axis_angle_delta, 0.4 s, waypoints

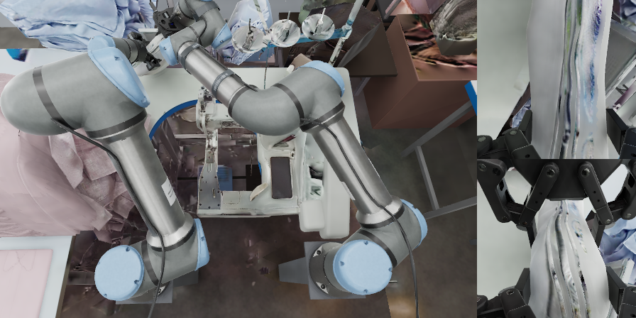R 803 272 196, 13 58 -80, 72 50 48, 67. L 795 320 160, 65 -23 -73, 72 50 48, 69. Camera -14 11 997, 39 -1 -92, -2 -100 0

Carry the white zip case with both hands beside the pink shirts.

right position: -0.9 -3.2 4.4; rotation: -0.13 0.63 -0.76 0.6; gripper: 8.8
left position: 0.1 0.1 -0.1; rotation: -0.06 0.66 -0.75 0.6; gripper: 3.0
